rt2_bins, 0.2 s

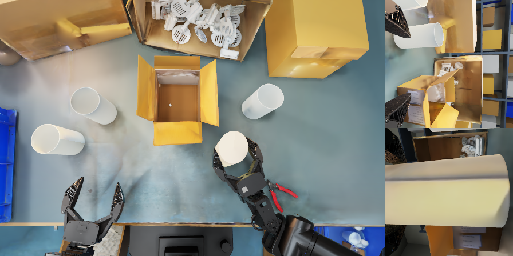R 381 -133 203, 90 43 5, -43 90 1, 87. L 278 221 219, 96 -16 -22, -16 -99 2, 92. Camera 308 1 871, 16 -5 -99, 0 -100 5

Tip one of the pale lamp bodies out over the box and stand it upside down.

0 129 128 119 128 128 128 44 128 128 128 128 128 128 0
